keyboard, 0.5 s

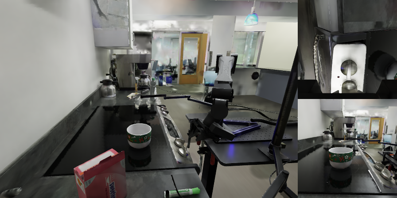R 210 368 603, -45 89 -3, -89 -45 -6, 37. Camera 441, 0 29 96, 100 0 0

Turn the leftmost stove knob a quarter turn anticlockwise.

> a1 r1 x1
